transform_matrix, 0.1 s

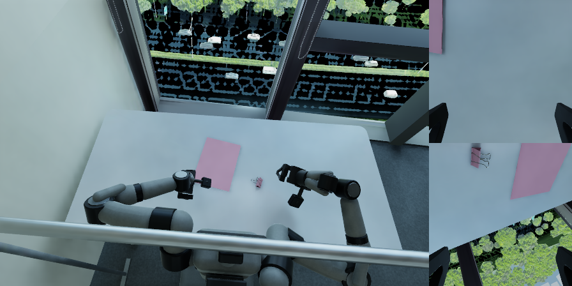R 317 -236 347, 44 31 -84, 8 92 38, 89. L 299 182 153, -1 0 -100, -100 -1 1, 89. Camera -108 45 1259, 52 2 -85, 8 -100 2
right matrix: -0.897 0.078 0.436 0.317 0.232 0.921 0.312 -0.236 -0.377 0.381 -0.844 0.347; gripper: 0.089
left matrix: 0.014 -1.000 -0.010 0.299 -1.000 -0.014 -0.001 0.182 0.001 0.011 -1.000 0.153; gripper: 0.089

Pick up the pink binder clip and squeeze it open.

right matrix: -0.903 0.143 0.404 0.338 0.331 0.832 0.444 -0.232 -0.273 0.535 -0.799 0.355
